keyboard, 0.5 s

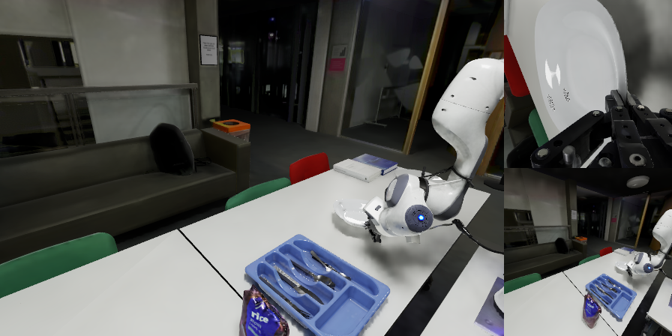R 459 574 831, 6 61 79, -4 79 -61, 5. Camera 654, 1 38 92, 100 -3 0

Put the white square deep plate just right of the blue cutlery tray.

> a32 f25 s24 q2 x5
